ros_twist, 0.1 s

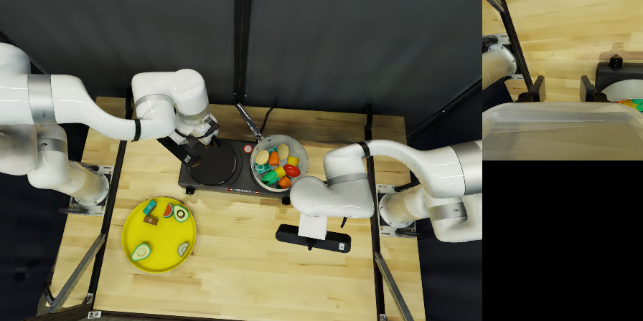R -41 -221 222, 11 -33 -94, 14 94 -31, 46. L 132 133 241, 0 0 -100, -60 -80 0, 56. Camera -204 3 1084, 31 1 -95, 7 -100 1

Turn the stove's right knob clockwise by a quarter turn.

right_twist: {linear: {x: 0.009, y: 0.135, z: -0.081}, angular: {x: -0.50, y: -0.09, z: 0.24}}
right_gripper: {position: 0.046}
left_twist: {linear: {x: 0.000, y: 0.000, z: 0.000}, angular: {x: 0.00, y: 0.00, z: 0.00}}
left_gripper: {position: 0.056}
